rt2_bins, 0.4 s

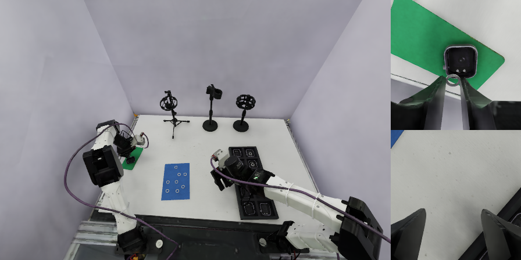R 249 -61 118, 54 44 -72, 64 -77 1, 63. L 425 457 56, 9 -25 -96, -94 -33 -1, 16. Camera -77 43 832, 66 2 -75, 0 -100 -3

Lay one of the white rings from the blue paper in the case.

0 128 128 128 128 128 128 70 125 127 124 126 132 128 226
